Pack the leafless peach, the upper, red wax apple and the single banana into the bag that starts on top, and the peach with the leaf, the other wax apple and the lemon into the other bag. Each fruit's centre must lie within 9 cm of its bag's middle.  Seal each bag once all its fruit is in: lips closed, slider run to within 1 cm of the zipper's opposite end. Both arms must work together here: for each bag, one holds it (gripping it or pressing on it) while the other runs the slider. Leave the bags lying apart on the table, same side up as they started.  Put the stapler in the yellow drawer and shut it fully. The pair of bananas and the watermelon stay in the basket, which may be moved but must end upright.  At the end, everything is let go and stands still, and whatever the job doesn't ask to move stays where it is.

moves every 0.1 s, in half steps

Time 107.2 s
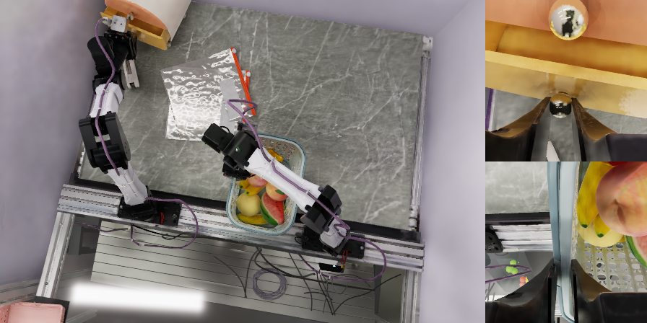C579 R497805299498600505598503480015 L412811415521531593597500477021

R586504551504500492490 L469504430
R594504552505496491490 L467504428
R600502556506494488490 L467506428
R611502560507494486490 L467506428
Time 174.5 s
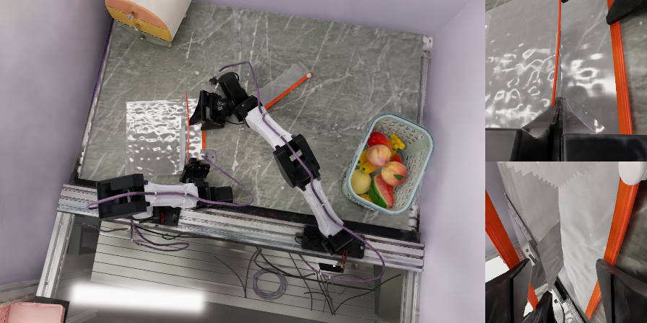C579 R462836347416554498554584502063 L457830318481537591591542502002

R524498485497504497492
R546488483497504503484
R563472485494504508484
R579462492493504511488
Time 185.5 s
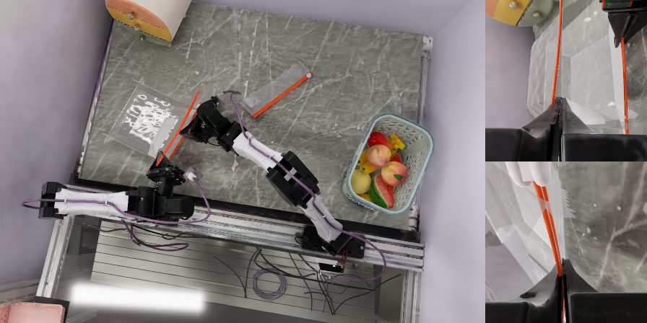C579 R451835341432566533558575469002 L442807317513524596551581472002

R506502501499506493500 L494502499
R506500501499506493500 L494502499
R506500501499506493500 L496502501
R506500501499504496500 L496502501
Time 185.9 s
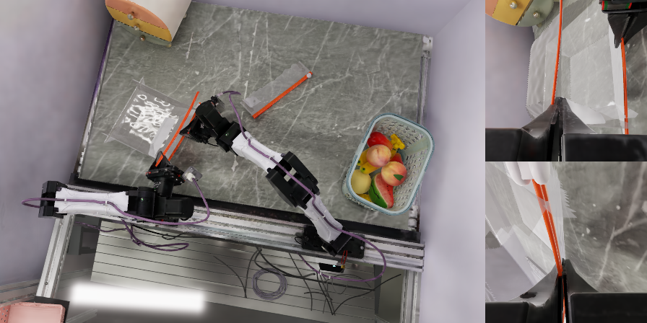C579 R451835341434567534559574468002 L441807317514524596552581473002

R507502499
R507502499
R506502498
R506502498
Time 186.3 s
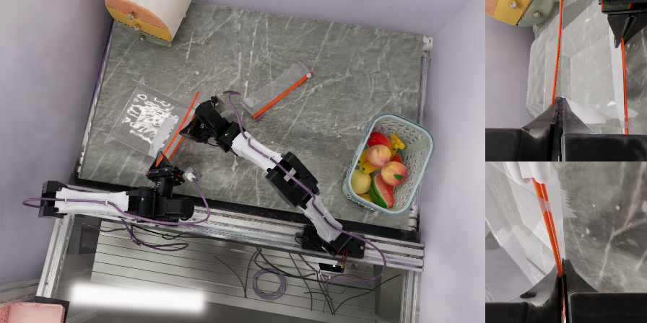C579 R451835341434567534559574468002 L441807317513524596552581473002

R506502498
R506500498
R504502499499502498530 L497502500501500504539
R504502499499502498530 L498502501501500504539
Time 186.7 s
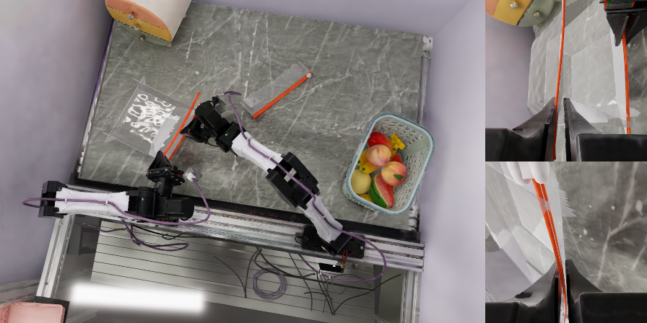C579 R452836341437569535560572466017 L441807317513524596551582473023

R500500497498498501524 L498502501500500503531
R492490496502492506500
R489486496504492507500
R489486496504492507500
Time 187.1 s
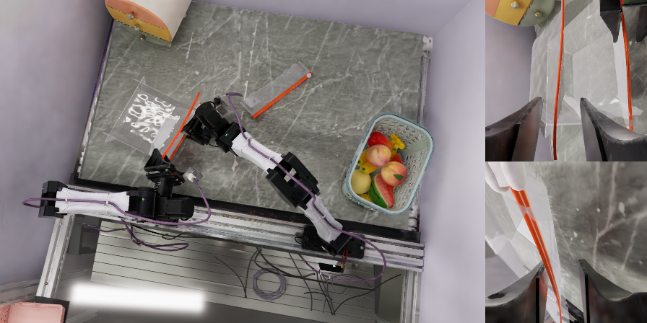C579 R453837341439571535561571464031 L441808317513524596550582473040

R489486496504492507500
R489486499504494507500
R491486502504494505500
R514472491 L510490481
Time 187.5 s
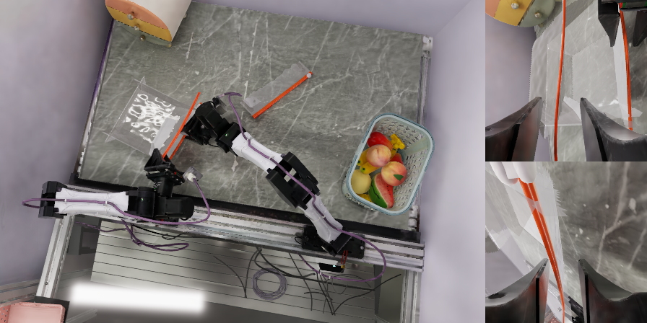C579 R452836341436569534560572465031 L441808317513524596551582473040

R534458482 L519478464
R552444475 L529464450484504503500
R557434474 L527452447468502493500
R592460505502508499495 L545438492459498479505
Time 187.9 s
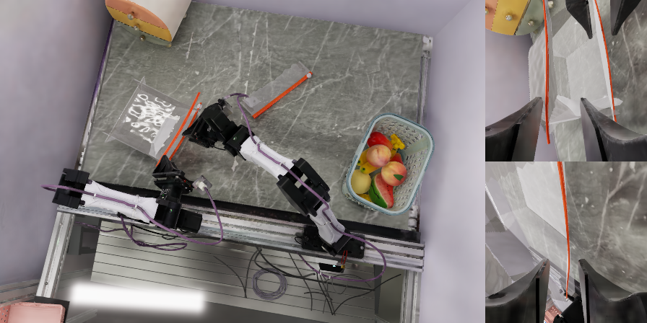C579 R458825336434567534559574468030 L449804311517532593544582464040

R627492533497516497495 L557438544459494479505
R658520554496522495492 L587446584465498485509
R667528565496526495495 L638444596470518491506
R660520563499522496492 L673460607470528491510
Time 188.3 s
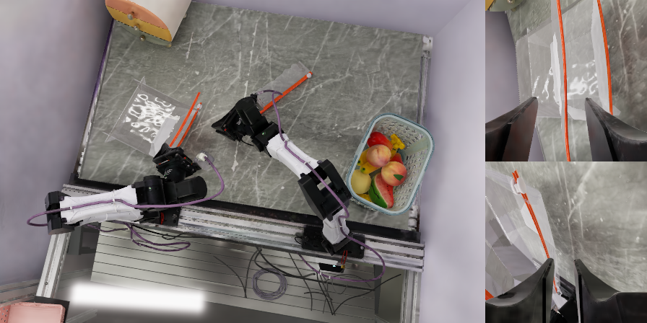C579 R484826344441569542555573458021 L452799321506548587558570457050

R649506559502520499495 L682474609472534482506
R644502556503518500492 L678500598473536473510
R644506553502516499495 L667512591472530466506
R643514549500516497494 L660514594471522462511
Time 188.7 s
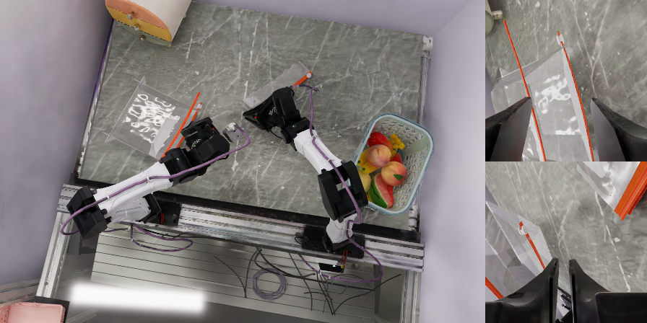C579 R508825355446568550549574453012 L472805337514563576555559441061

R643520549499514498500 L659520597471518459507
R650532548497514497500 L658526596470516460511
R653538548496514498500 L655530595470514460507
R653548548496512498495 L652528595470512463511
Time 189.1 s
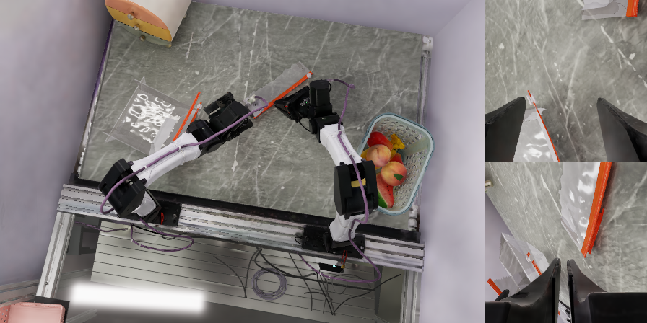C579 R534825364453566558542575449008 L491814352523574564558542431073

R647562548493510498495 L652528595468510461507
R592562531492504499494 L650528592468508461511
R541548518492498499500 L645532589464506462507
R498526507496494501500 L638536584461506465511
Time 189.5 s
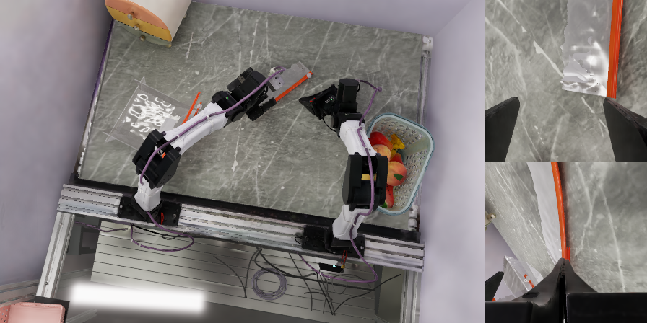C579 R552830369458568560539574445000 L511821369534578553561524425086

R481514505496490501500 L633540580459506469507
R485516507496494501500 L592528543467504475505
R485516507496494501500 L555512507476504483500
R487520503494496499500 L521496475481502490500
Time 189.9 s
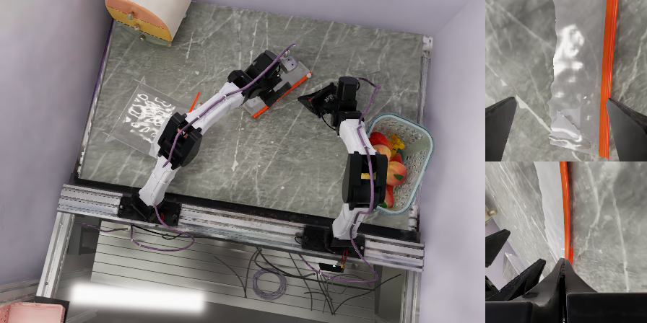C579 R550830370456567560540574447000 L522829379540582542562510422091

R490520498493498501500 L522476479491502489500
R496514495 L525470490496502488500
R502504499 L525470493497502487500
L523472497498500488500
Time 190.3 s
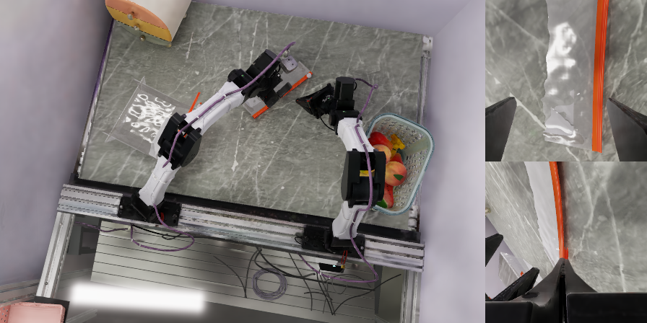C579 R549832369455568558541573445000 L523828378542582539562506422091

L515482496499500493500
L507490496
L502496499
hold
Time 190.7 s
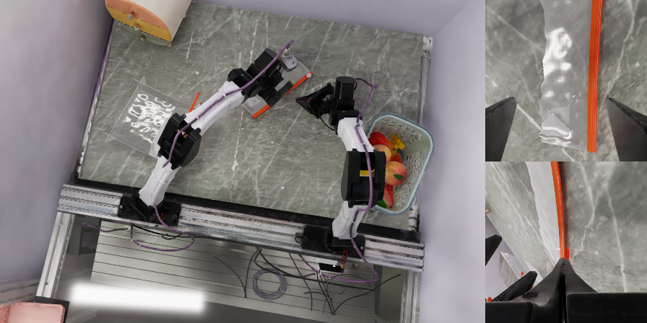C579 R549832369455568558541573445000 L524827378544581539563504422091

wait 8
L502516499
L503536497
L503556497
L505566496
L506548501
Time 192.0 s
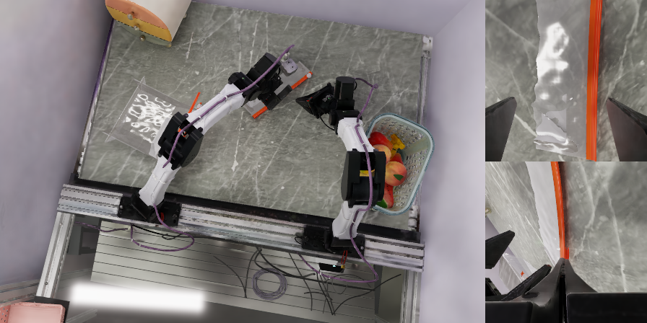C579 R549832369455568558541573445000 L524832376543582538562504422091

L508546504
L507548505502498499500
L504554502
L503558500
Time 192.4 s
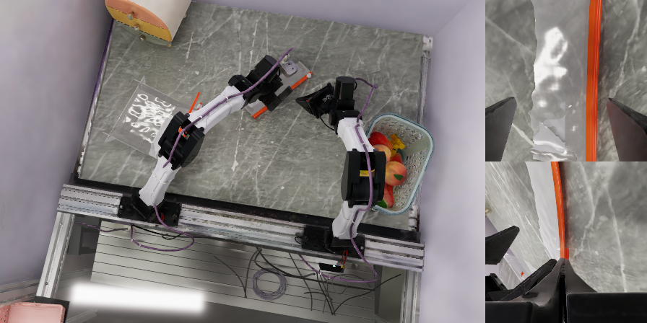C579 R549832369455568558541573445000 L525835377545580540562504422091

L500560500
L500562500
L497568497497496505500
L497570497497496505500
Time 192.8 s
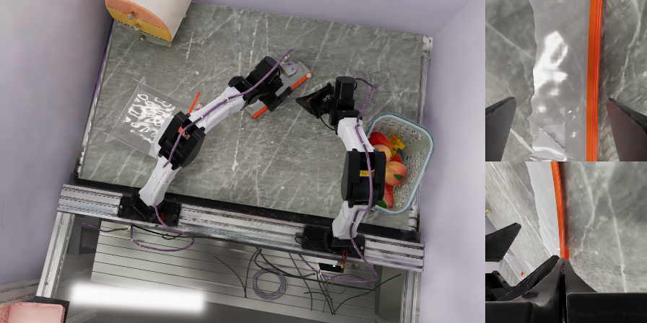C579 R549832369455568558541573445000 L526836378546579541562504422091

L495574497495496507500
L495570497494498505500
L493564495494498505500
L493558495494498505500
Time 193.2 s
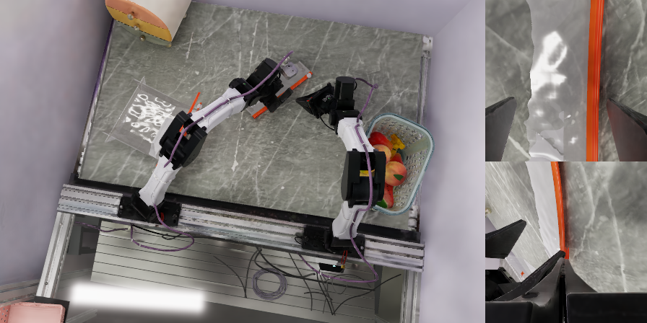C579 R549832369455568558541573445000 L526838378546578541562505422091

L493556495494498505500
L493552495494498505500
L493554495492498506500
L492550494492498506500
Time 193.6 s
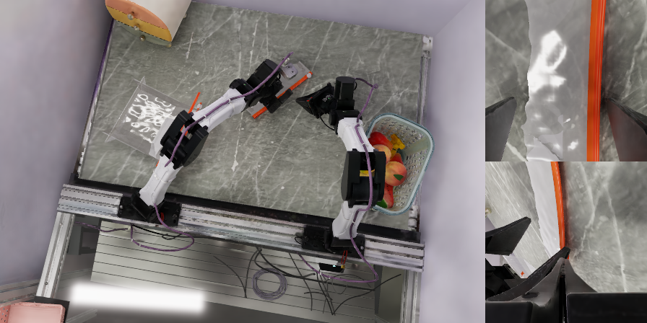C579 R549832369455568558541573445000 L526841378546579541563504422091

L493536495494498505500
L493526495495498504500
L491526495495498504500
L491526492495498504500
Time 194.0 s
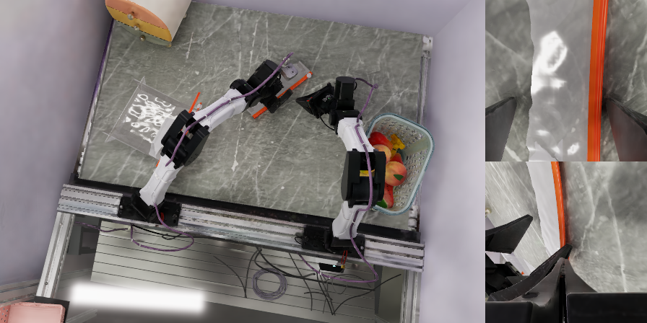C579 R549832369455568558541573445000 L527842378546579542563505423091

L491526492494500505500
L490526490494500505500
L490524490494500505500
L490524490494500505500
L490524490494500505500
L490524490494500505500
L490524490494500505500
L490524490494500505491
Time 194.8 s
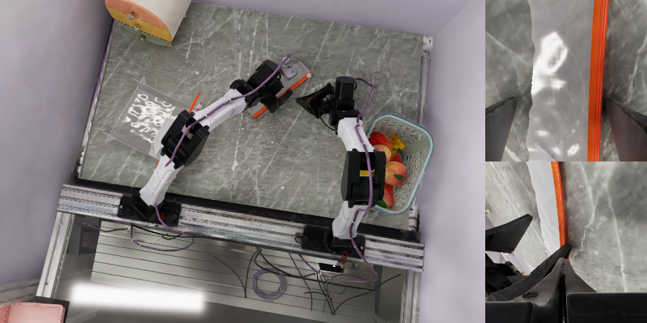C579 R549832369455568558541573445000 L527842378546578542563505423090

L490524490494500505491
L488524489494500505489
L490526485492502506494
L490524485492502506495
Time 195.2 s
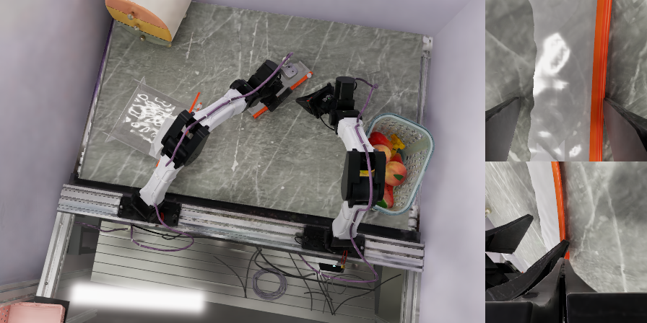C579 R549832369455568558541573445000 L527842379546578543564505423082

L489524486492502506500
L489524486492500506507
L489524486492502506500
L489524486492502506500
L487524487492500506500
L489524486492500506500
L489524486492502506500
L487520487482502497500
L487516487471502490500
L490510485462504482500
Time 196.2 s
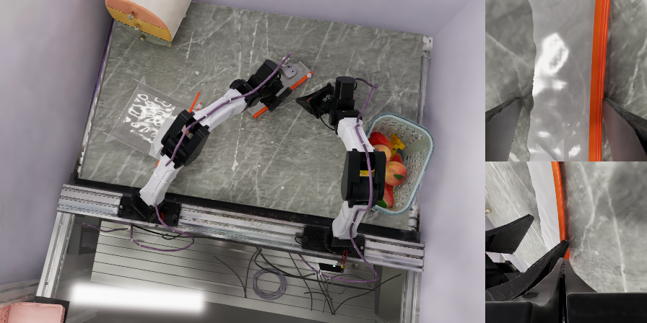C579 R549832369455568558541573445000 L527841379547578541563503423081

L492506484454504475500
L492506484449504472500
L492506484450504474500
L492506484453504474500
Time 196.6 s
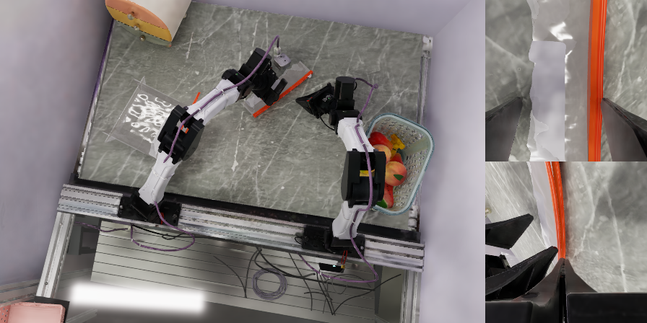C579 R549832369455568558541573445000 L527839379559576527561479424080

L492508484454504475500
L492508484454504475500
L492508484454504475500
L492512481465504485500
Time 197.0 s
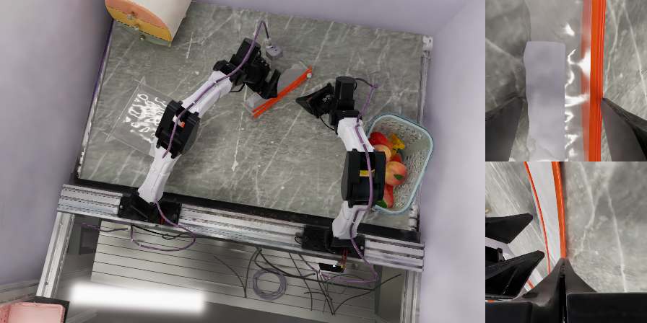C579 R549832369455568558541573445000 L526837380571569514556457429079

L495516478474504493500
L495520478484504503514
L492522481488504507513
L492524481489502509510
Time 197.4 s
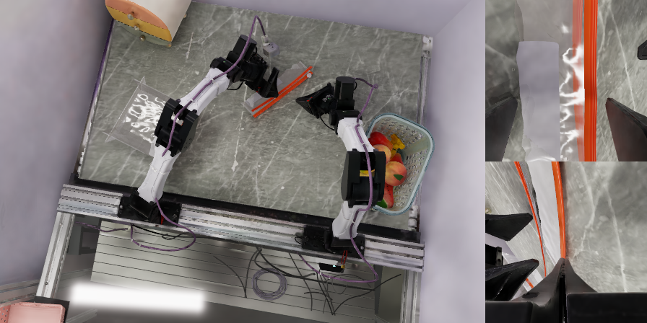C579 R549832369455568558541573445000 L526835379575566509552450431090

L490528488492500509500
L488530489493500511500
L488530489493500511500
L476510486493500511500
L462490485493500511500
L450472484493500511500
L444452479493502511500
R495514507504498502500 L443444472512500518495
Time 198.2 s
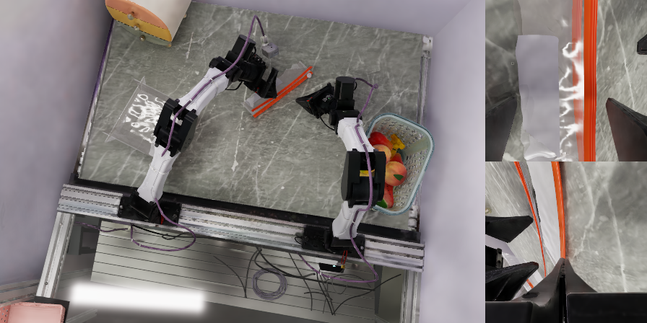C579 R549832369455568558541573445000 L524835378574567507553449432090

R490530513509498505500 L448436471533498525495
R485544520512498508500 L459428472555498530490
R481556518512496511500 L474414487572498529493
R483540514509496511500 L496398501587502524489
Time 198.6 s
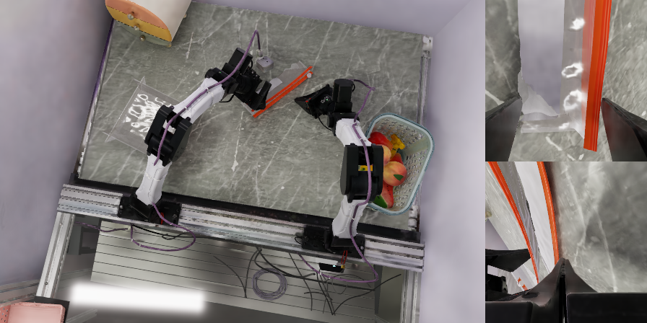C579 R549839372454565560539576448000 L515838368559579514562467429079

R485516510509496508500 L504380517596502520493
R488496507508496506500 L505366532601502516489
R488492504505496503500 L504358540604500513493
R489498499 L504356543603500512488
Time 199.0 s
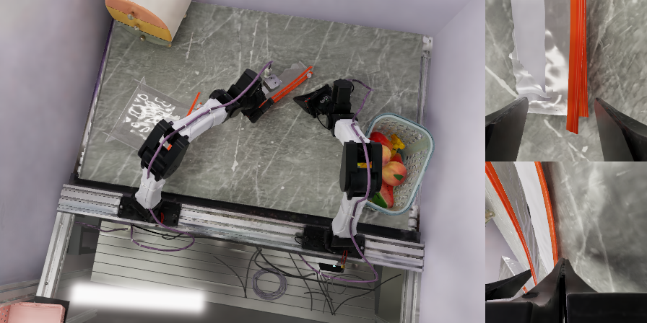C579 R548839373453562562538578450000 L513835363548579537560501420066

R490500498 L503356539601498513493
R490500498 L509364542581498504495
R492502496 L511370545561498496500
R493502498 L512376550545496489500
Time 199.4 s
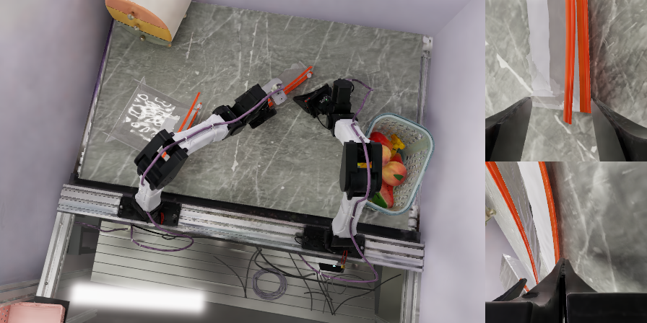C579 R548839373452562562537579451000 L514832363542572555556527422060

R495504497 L510386544537496485500
R496504498 L509390536531498485500
R496504498 L511392532529500484500
R496504498 L512400527526500484500
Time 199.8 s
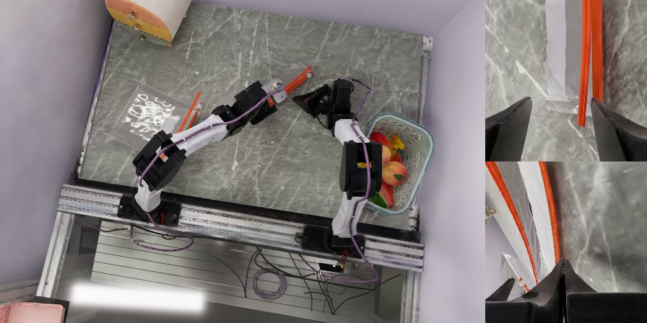C579 R547839373451562562537579451000 L514826366543567561557532424060

R496504498 L511418520520500486500
L509448514512500490500
L506478508
L503498503
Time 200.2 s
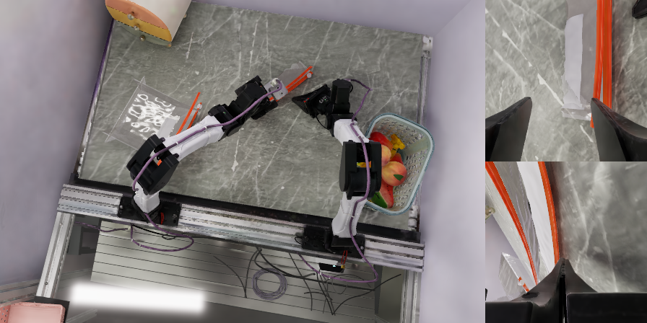C579 R547839373451562562538579451000 L515817368546560566559535427060

hold
hold
hold
hold
L500506500
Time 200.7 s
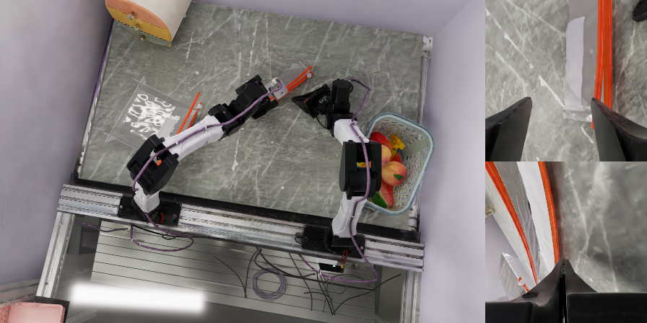C579 R547839373451562562538579451000 L515817368546559566559535427060

L499508498
L499508498
L499510498
L499508498
R494502512 L499510498
R488502523 L500508497
R480502532 L500508497
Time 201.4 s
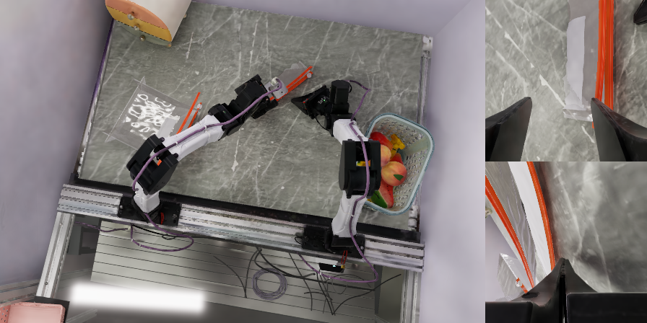C579 R546842372451563560537578449000 L515817368546559566559535427060

R475490546 L502508499
R475480551507500499500 L502506499
R479478550507500499500 L502506499
R488482539
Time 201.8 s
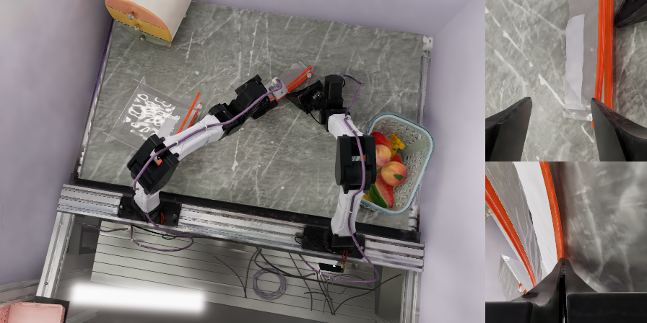C579 R541842377449562560538579451000 L515817368546560566559535427060

R496484527
R501484517
R503482516
R503482516
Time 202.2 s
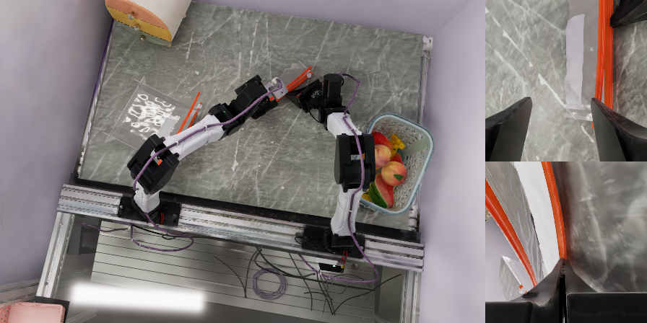C579 R541842378449562560538579451000 L515817368546560566559535427060

R501492517
R501500517
R500510513
R499512506
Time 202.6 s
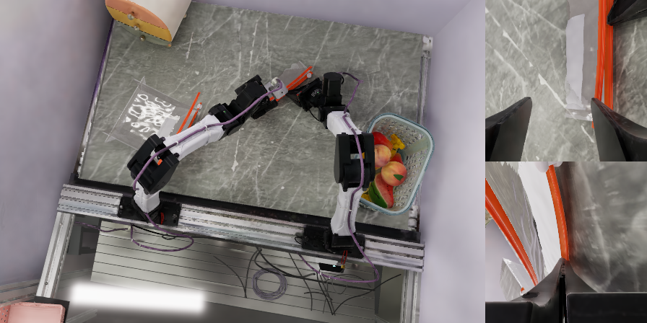C579 R541843380450562560537579451000 L515817368546560566559535427060

R499510506
R499516506
R499522506
R500526503
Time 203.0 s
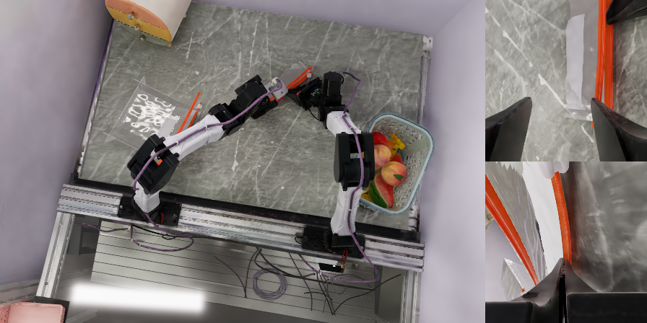C579 R541843381449560562537580452000 L515817368546560566559535427060

R500526500
R500526497
R502526496495502497500
R503526495495502497500
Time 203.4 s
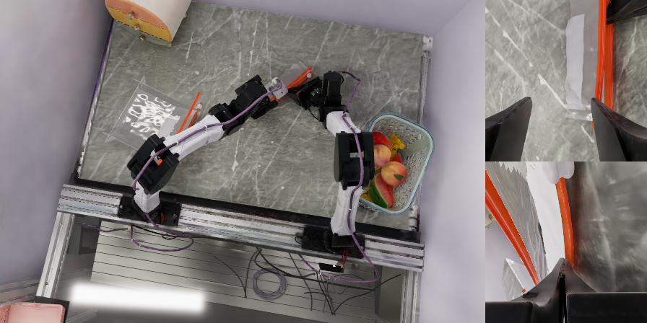C579 R541843381449559562536581453000 L515817368546560566559535427060

R503526495495502497500
R502526493495502497500
R504526492493500495500
R502524490492502496500
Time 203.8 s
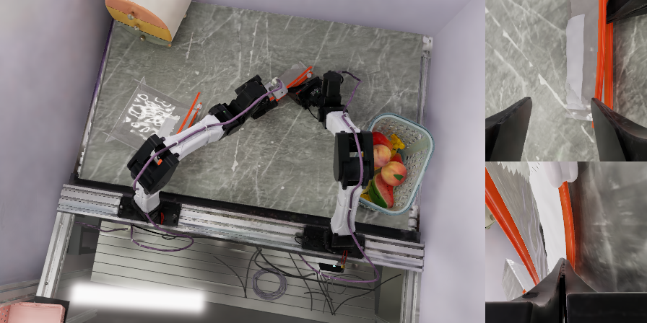C579 R541843382449558563536581454000 L515817368546560566559535427060

R504524489492502496500
R504524489492502496500
R504524489492502496500
R504522489492502496500
R504522489492502496500
R501516492492502496517 L501500502
R499510496493502498517 L500500503500502500500
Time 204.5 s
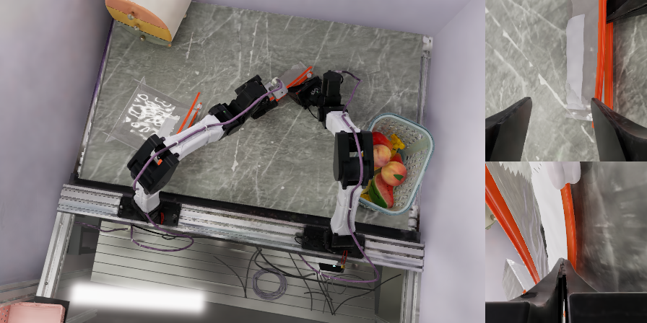C579 R540842383448557563536582455008 L515818368546560566559535427060

R494504499493504498532
R497508497491506495519
R499512493491504495513
R502516490489506493519
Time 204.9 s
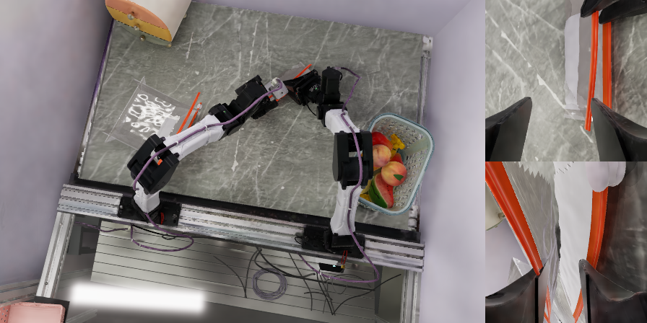C579 R539839384447556564535583457034 L515818368546560565558534426060

R501512492488506494518
R501512492489506493513 L498498504
R502516490486506493519 L498498504
R501514492488506494518 L498498504
